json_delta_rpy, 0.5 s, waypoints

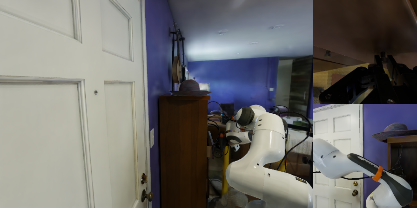R 775 270 -452, 44 78 -46, 58 15 80, 15. Camera -623 96 101, 87 47 -13, 47 -88 -3

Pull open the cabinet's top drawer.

{"arm": {"position": {"x": 32.1, "y": -129.0, "z": 1.0}, "rotation": {"roll": 0.2, "pitch": 0.3, "yaw": 0.5}, "grip": 0.00}}
